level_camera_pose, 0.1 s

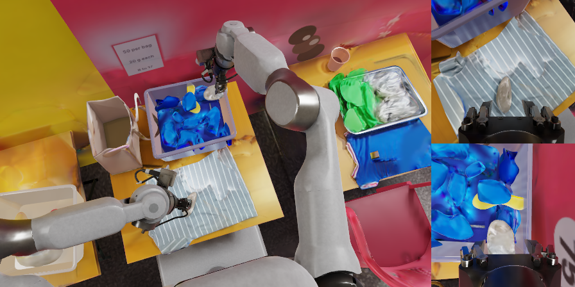R -8 1039 560, -19 98 6, -28 -11 95, 69. L -112 1068 144, 17 97 16, 95 -12 -29, 51. Camera 1256, 0 95 31, 100 0 0
R498760390481598506472489595069 L472767286517597516595488471051

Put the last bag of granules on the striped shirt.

R497768389487599506472490595069 L472767286517597516595488471052
